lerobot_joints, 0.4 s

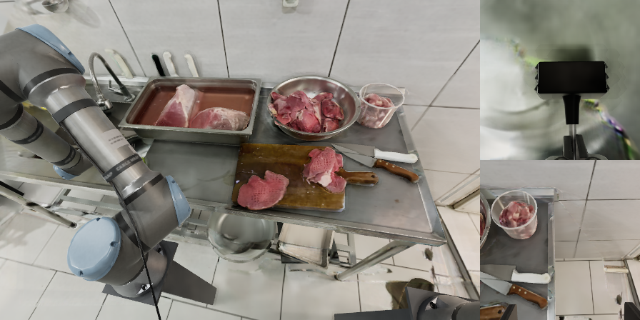R joints -72 -52 -112 -76 81 16, 373 -449 686, 51 -1 -86, -1 -100 0, 87. L joints -35 -139 -112 -13 94 143, 421 785 77, -1 12 -99, -100 -4 0, 7. Camera -51 21 919, 56 19 -81, 20 -98 -10
{"right_j1.pos": -71.7, "right_j2.pos": -52.3, "right_j3.pos": -112.5, "right_j4.pos": -76.5, "right_j5.pos": 80.5, "right_j6.pos": 16.2, "right_grip.pos": 100, "left_j1.pos": -35.4, "left_j2.pos": -139.2, "left_j3.pos": -112.3, "left_j4.pos": -13.0, "left_j5.pos": 94.2, "left_j6.pos": 142.6, "left_grip.pos": 8}

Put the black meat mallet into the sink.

{"right_j1.pos": -71.7, "right_j2.pos": -52.3, "right_j3.pos": -112.5, "right_j4.pos": -76.5, "right_j5.pos": 80.5, "right_j6.pos": 16.2, "right_grip.pos": 100, "left_j1.pos": -35.4, "left_j2.pos": -140.0, "left_j3.pos": -111.9, "left_j4.pos": -12.7, "left_j5.pos": 94.2, "left_j6.pos": 142.6, "left_grip.pos": 36}
